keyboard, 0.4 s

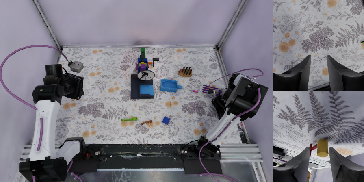R 484 933 385, -11 96 -26, 90 21 38, 37. L -275 722 430, 22 74 63, 95 0 -32, 30. Camera 958, 0 86 51, 100 0 0

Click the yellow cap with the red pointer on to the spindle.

R> x1 L> x1
